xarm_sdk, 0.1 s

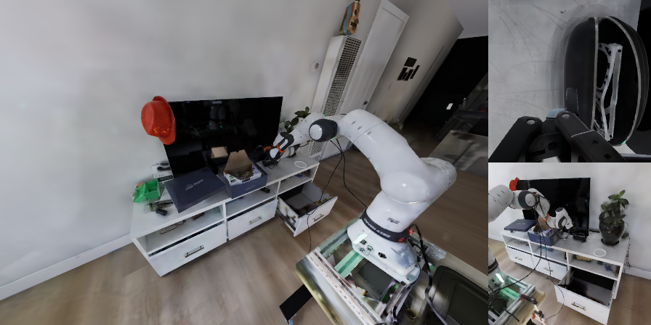R 817 -123 595, 49 -12 -86, 87 -2 50, 61. Camera -24 638 1242, 73 -42 -54, -49 -87 2
arm.set_servo_cartesian([816.9, -123.4, 595.3, 150.2, 5.4, 85.4])
arm.set_gripper_position(593)

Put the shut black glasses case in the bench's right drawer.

arm.set_servo_cartesian([814.8, -106.5, 592.0, 148.7, 7.4, 84.7])
arm.set_gripper_position(846)
